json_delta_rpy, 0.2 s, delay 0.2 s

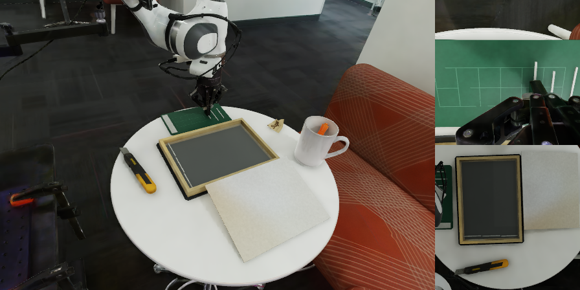R 658 281 20, 2 0 -100, 100 4 2, 1. Camera 326 -390 551, 37 64 -67, 90 -43 9

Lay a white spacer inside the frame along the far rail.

{"arm": {"position": {"x": 10.8, "y": -26.2, "z": 3.1}, "rotation": {"roll": 0.2, "pitch": -4.9, "yaw": 0.3}, "grip": 0.00}}
